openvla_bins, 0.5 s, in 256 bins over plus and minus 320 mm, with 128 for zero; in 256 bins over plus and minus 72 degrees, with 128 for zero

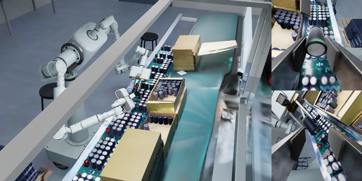R -25 42 1830, 32 -14 94, 51 86 -4, 45. L -2 -6 1923, -27 94 -23, -94 -21 27, 35. Camera 1339, 0 -83 -56

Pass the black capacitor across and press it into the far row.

127 127 120 100 122 136 129 130 120 129 156 134 120 69
